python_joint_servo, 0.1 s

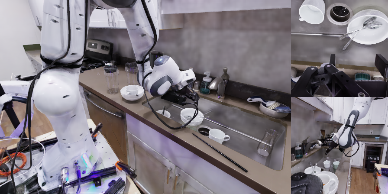R joints -12 20 5 -144 4 204 -16, 605 -81 75, 63 -8 -77, -4 99 -14, 70. Camera -25 -493 480, 53 71 -47, 80 -60 -1
arm.servo_j([-0.207, 0.342, 0.088, -2.512, 0.071, 3.564, -0.282])
arm.gripper.move(0.070)

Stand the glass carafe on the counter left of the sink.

arm.servo_j([-0.243, 0.388, 0.058, -2.453, 0.082, 3.599, -0.249])
